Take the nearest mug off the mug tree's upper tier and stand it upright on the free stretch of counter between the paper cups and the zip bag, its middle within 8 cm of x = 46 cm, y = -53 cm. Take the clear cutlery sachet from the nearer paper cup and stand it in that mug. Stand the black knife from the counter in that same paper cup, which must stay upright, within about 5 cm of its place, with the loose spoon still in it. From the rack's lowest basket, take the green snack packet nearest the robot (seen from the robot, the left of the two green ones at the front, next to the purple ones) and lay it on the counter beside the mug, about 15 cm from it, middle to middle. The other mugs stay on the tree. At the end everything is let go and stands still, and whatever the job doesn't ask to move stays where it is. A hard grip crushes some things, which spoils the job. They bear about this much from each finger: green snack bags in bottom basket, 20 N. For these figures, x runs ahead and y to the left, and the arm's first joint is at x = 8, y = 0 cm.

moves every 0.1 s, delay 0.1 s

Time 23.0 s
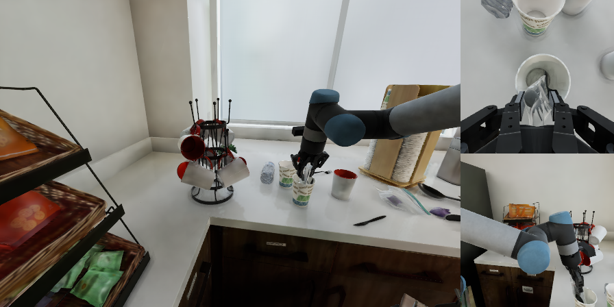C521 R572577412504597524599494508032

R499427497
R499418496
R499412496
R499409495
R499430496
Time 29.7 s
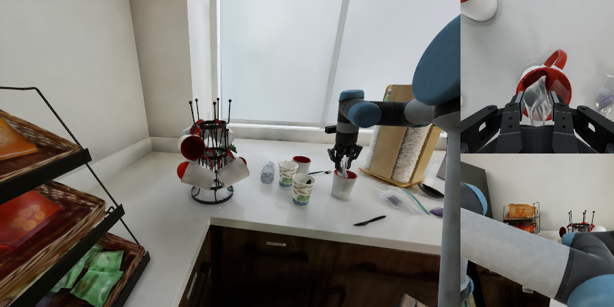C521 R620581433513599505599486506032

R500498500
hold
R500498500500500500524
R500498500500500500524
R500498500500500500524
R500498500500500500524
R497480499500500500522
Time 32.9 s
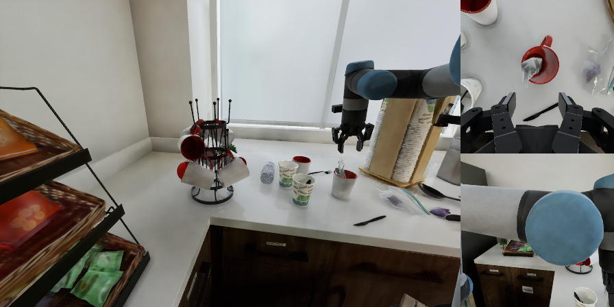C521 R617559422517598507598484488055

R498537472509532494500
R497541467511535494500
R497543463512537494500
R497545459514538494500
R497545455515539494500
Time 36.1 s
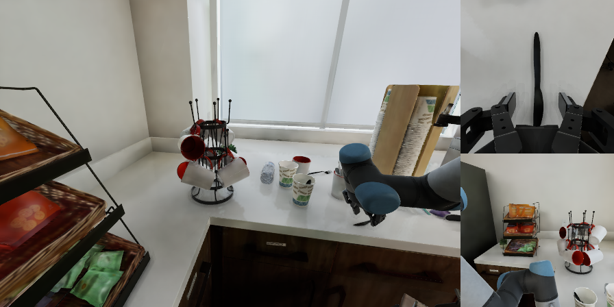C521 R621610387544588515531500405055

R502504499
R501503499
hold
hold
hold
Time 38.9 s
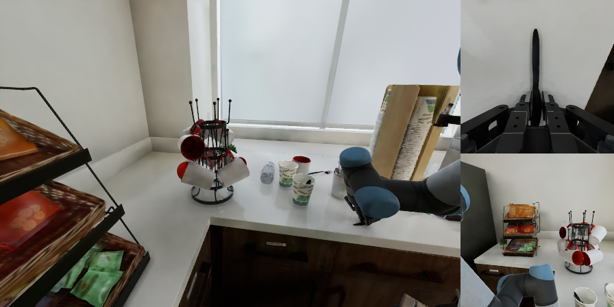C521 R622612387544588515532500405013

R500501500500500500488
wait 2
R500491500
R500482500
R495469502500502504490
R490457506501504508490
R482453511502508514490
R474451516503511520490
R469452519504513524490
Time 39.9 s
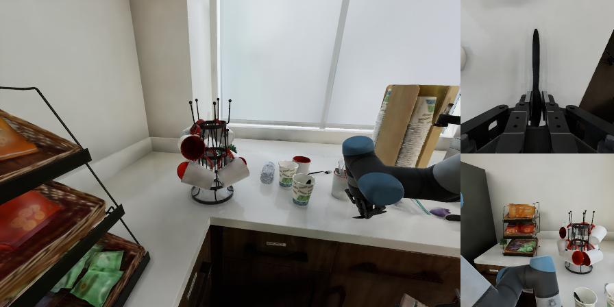C521 R619604388539591514529502404013

R466452521504515526490
R464452522504515527490
R463452522504516528490
R463452522504516528490
R462452522504516529490
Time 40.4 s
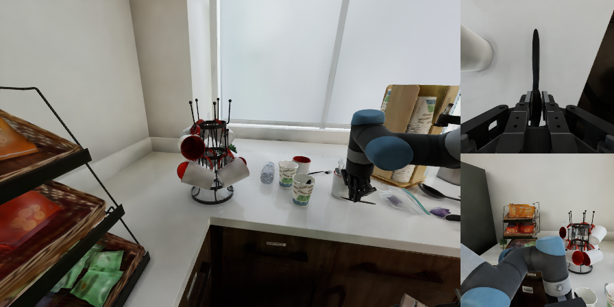C521 R608590395513598513511512401013

R462452523504516529490
R462452523504516529490
R463452523503516529490
R463452523503516528490
R463452523503516528490
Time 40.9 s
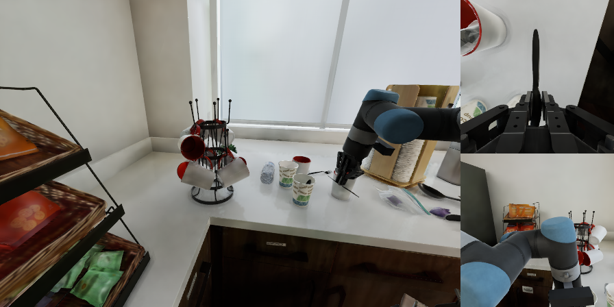C521 R598578401489598517492516402013

R463452523504516528490
R463452523504516528490
R463451523504516529490
R463451523504515529490
R463451523504515529490
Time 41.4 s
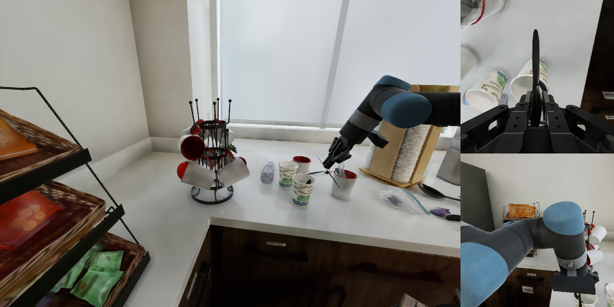C521 R587565407464590524471514405013

R464451523504515529490
R464451523504516529490
R464450524504516528490
R464450524504516528490
R473461518503512522490
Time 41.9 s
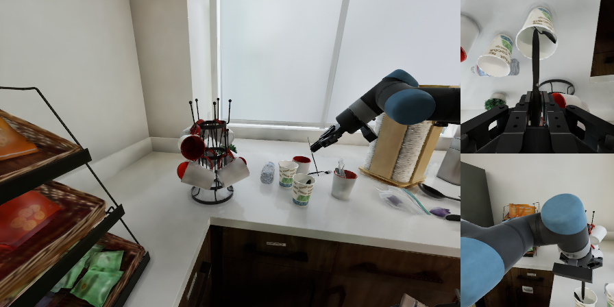C521 R576552415444575535453506412013

R481473511502508515490
R488485506501504509490
R493492503500502504490
R496496501
R497498500
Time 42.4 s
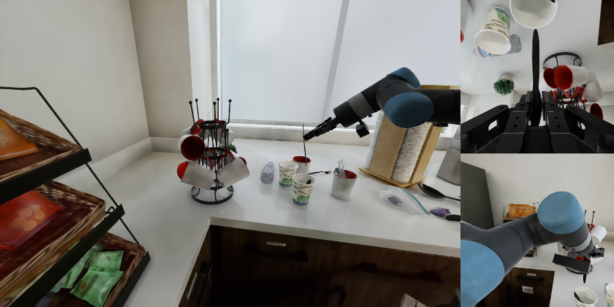C521 R570544418436565542445500416013

R498499500
hold
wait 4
R502509502
R502532504
R502563506
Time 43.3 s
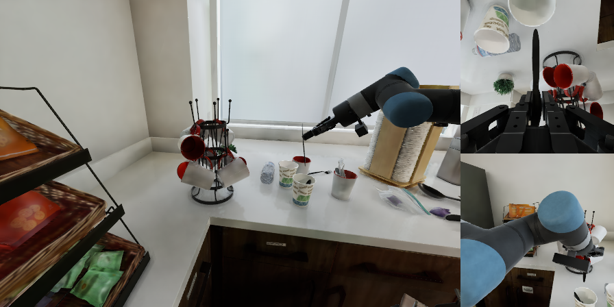C521 R570544418436564542445500416013

R500593503
R498611498
R496611492
R496593489
R496565489
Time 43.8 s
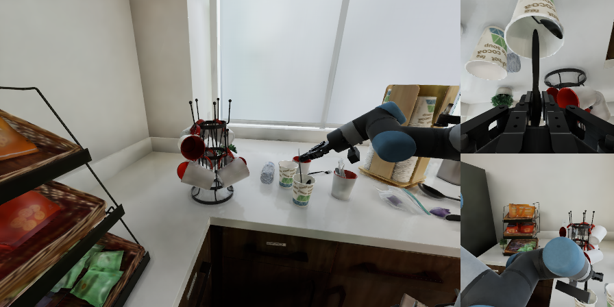C521 R570572419436564542445501416013

R497540492
R498522494
R499511496
R499506497
R500504498
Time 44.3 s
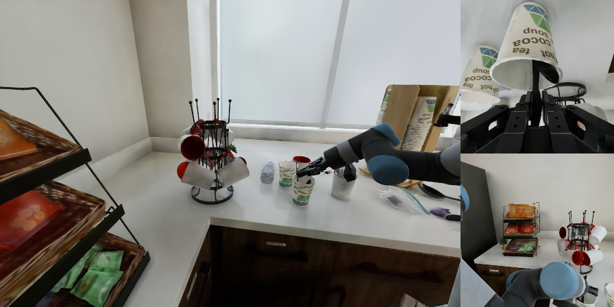C521 R569581418436564542445501416013

R500503499
hold
hold
hold
hold
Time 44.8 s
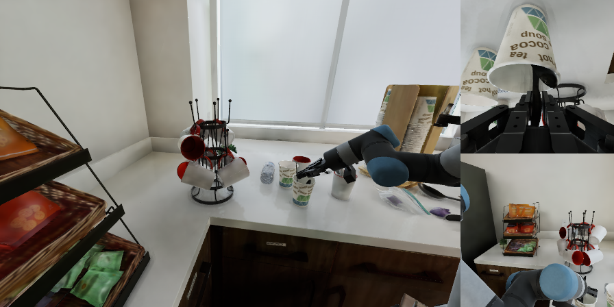C521 R569582417436565542445500416013

hold
R500499500500500500540
R500499500500500500540
R500499500500500500540
R500498500500500500540
R511485493501500500540
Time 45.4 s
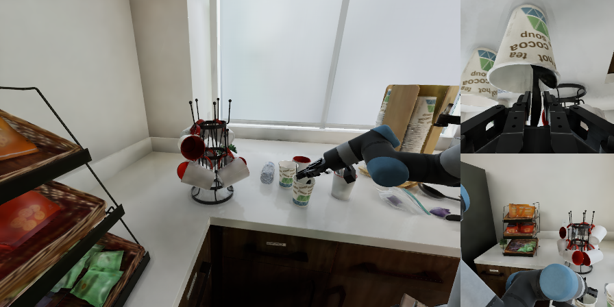C521 R569582417436565542445500416026

R522471487501500500540
R531461481501499500538
R536455477502498499533
R532460477505493497529
R526467479508489494519
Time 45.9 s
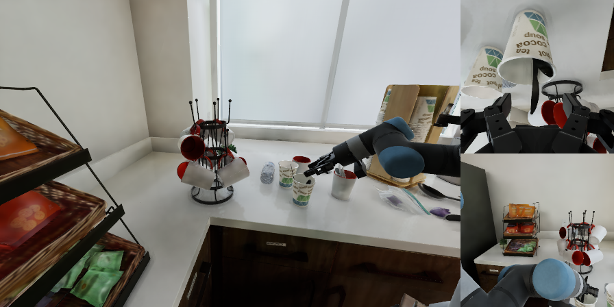C521 R576573412436565541446501416080

R519474482512485492505
R514480484514482490500
R511484486515480489500
R510486487516479489500
R510487487516479488500
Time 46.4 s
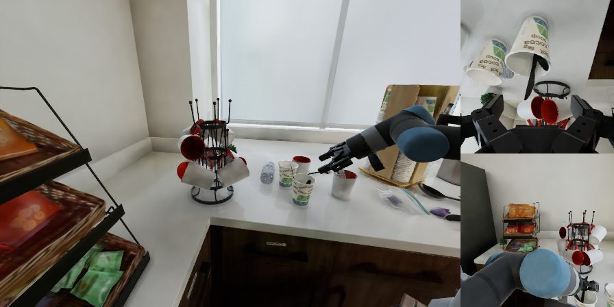C521 R581567407435566539460514409085

R510488487516479488500
R508490490513484491500
R506493493509489494500
R504495496505494496500
R502497499503497498500
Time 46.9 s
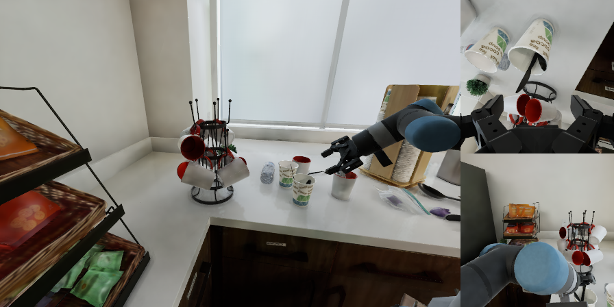C521 R583565404435567536480530407085

R502498500
R501498500
R501498500
hold
hold
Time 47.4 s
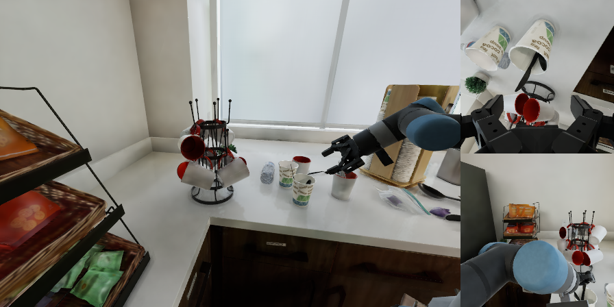C521 R583564404435567536482532407085

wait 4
R496501501501499499500
R487504503503494497500
R471509505508487493500
R451515507513478489500
R429521507519469484500
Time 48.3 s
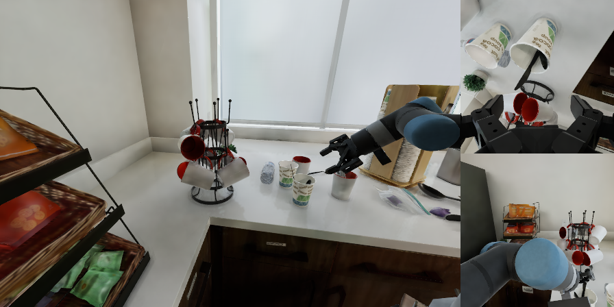C521 R580565405436568535488536407085

R406526506525460481500
R385531502531453478500
R364534495537446476500
R390527493530457482500
R377529484533453482500
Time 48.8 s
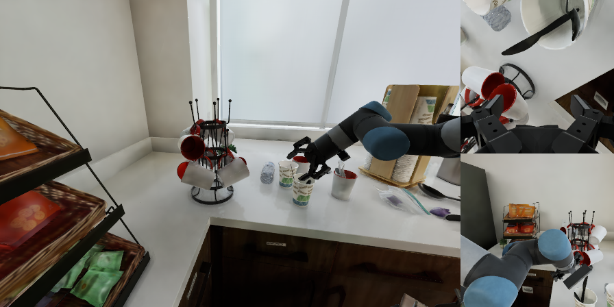C521 R553572406437573527531556423085

R364530473537449482500
R389525475530459486500
R371527462535453486500
R404520468526465490500
R384523452532459489500
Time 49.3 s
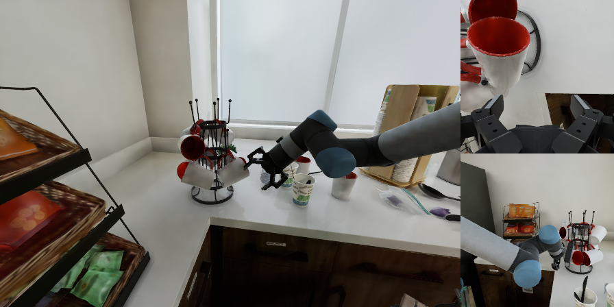C521 R517579401439575524569566469085

R367525434537453490500
R390521442531461492500
R377522423536456492500
R410517440526468495500
R399518421531463495500
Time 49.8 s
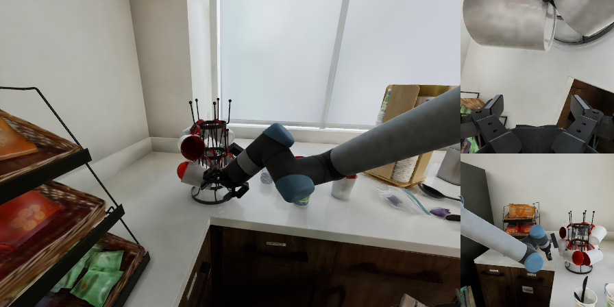C521 R479585383436574522577558528085

R392519403535460497500
R413516418528467498500
R409517403531464499500
R413516395531465500500
R433513416525472500500
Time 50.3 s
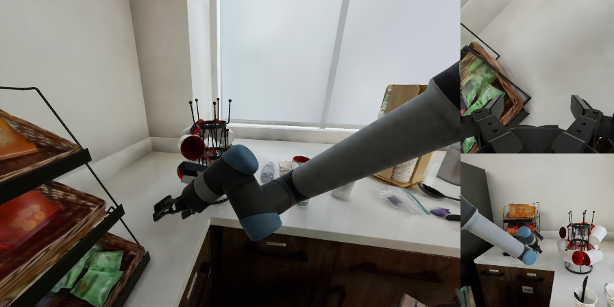C521 R453589361431570521562542566085

R437513411525473501500
R445511414523475501500
R452511419521477502500
R463509433516482502500
R476507454511488501500
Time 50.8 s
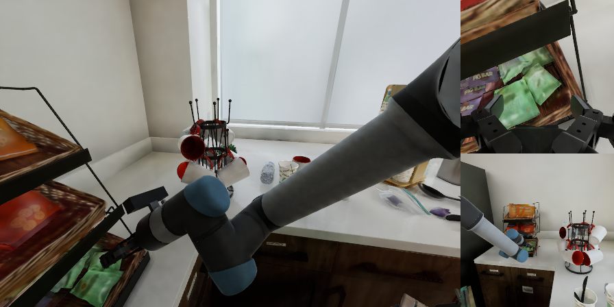C521 R434592336425564518540522589085

R486506471506493500500
R493504484503496500500
R496504491
R498504495
R499504497
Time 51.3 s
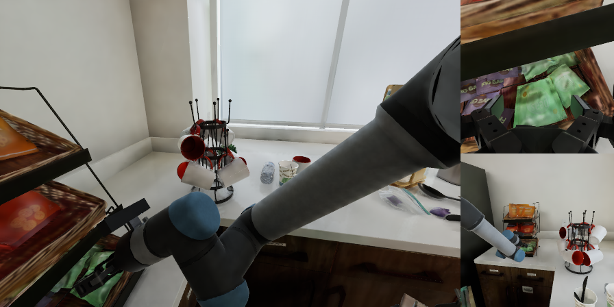C521 R429593327423562516533516593085

R499503498
R499502498
R500501499
hold
hold
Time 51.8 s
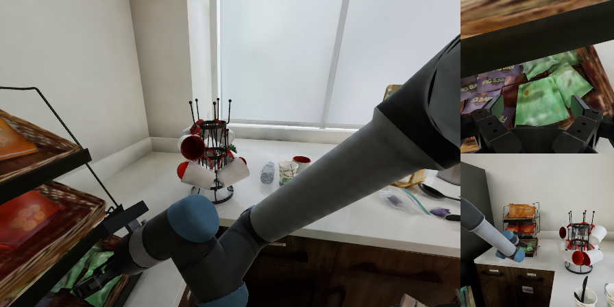C521 R429594326423562516532516593085

hold
R495509503
R486528506
R482538507
R484534506
R489524504
R493514503
R497507502
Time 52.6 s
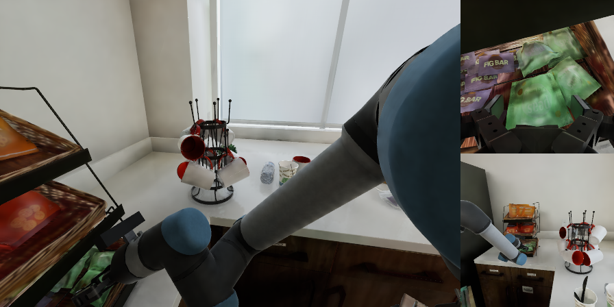C521 R425602328423562516532516593085

R498503501
hold
hold
hold
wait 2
R501500500500501500489
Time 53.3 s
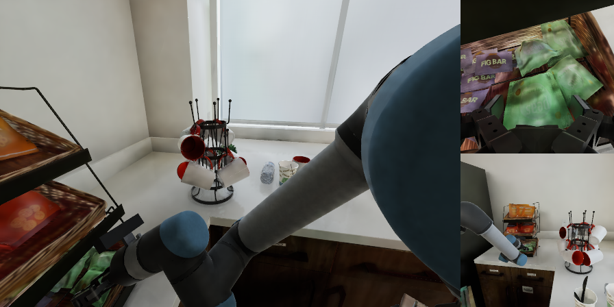C521 R424603328423562516532516593085

R501500500500501500489
R501500500500501500489
hold
R500501499
R500502499
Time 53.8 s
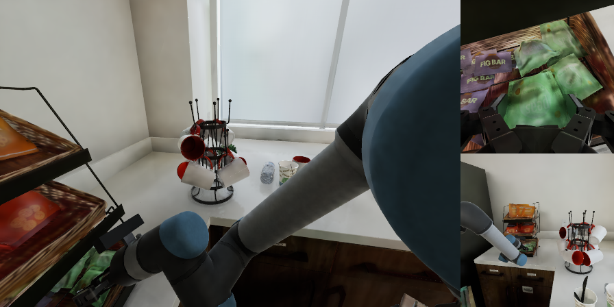C521 R424603328423562517533516593074

R500503499
R500504500
R500505500
R500505500
R500505500
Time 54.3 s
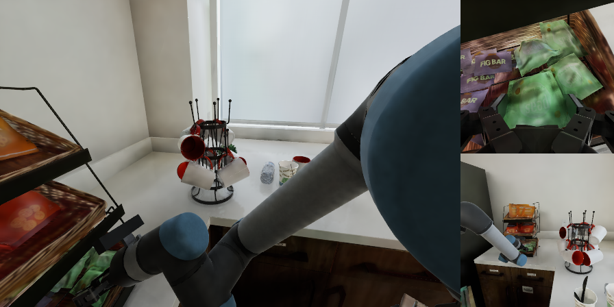C521 R424604328423562517533516593074

R500506500
R500505500
R500506500
R500506500
R500506500
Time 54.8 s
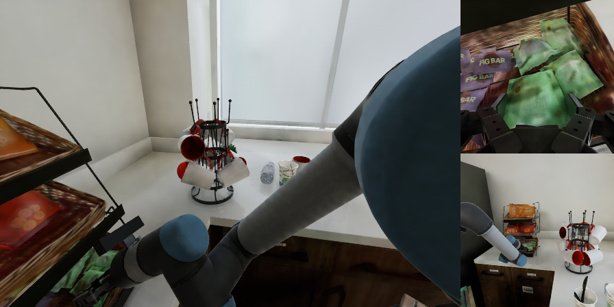C521 R424604328423562517533516593074

R501506500
R501507500
R500500500
hold
hold
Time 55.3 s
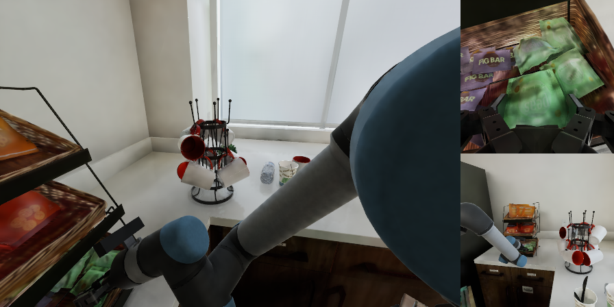C521 R424605328423562517533516593074

R500499500
hold
hold
R502492500
R505484500
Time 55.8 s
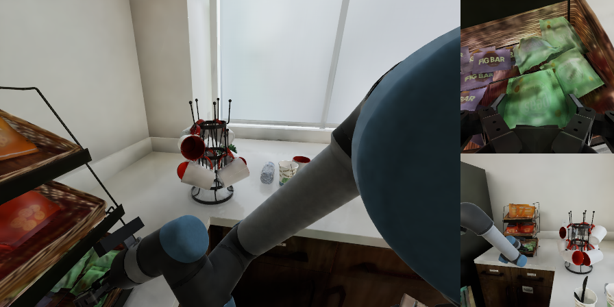C521 R424605328423562517533516593074

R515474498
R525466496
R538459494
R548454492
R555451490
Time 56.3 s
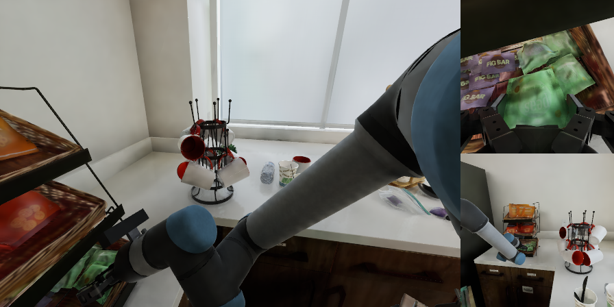C521 R429598327424562517533516593074

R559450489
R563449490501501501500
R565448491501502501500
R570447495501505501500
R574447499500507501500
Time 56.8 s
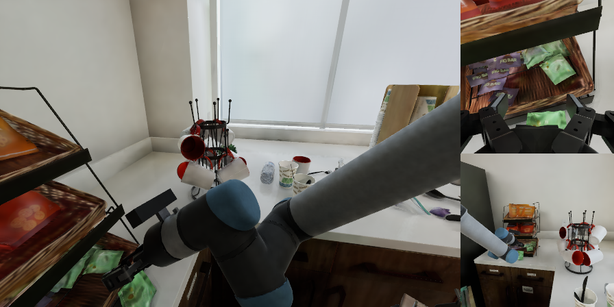C521 R447583323424562517534516593074

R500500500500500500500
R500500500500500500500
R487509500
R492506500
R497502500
